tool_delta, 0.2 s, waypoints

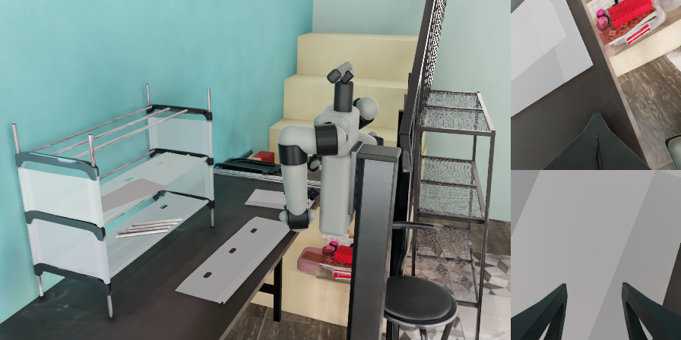R 145 926 2207, -55 83 -4, -8 -1 100, 44. L 191 929 1988, 22 64 74, 67 44 -59, 0. Camera 943, 0 34 94, 100 0 0

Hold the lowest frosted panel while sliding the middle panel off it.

R501498500500500501499 L500500500
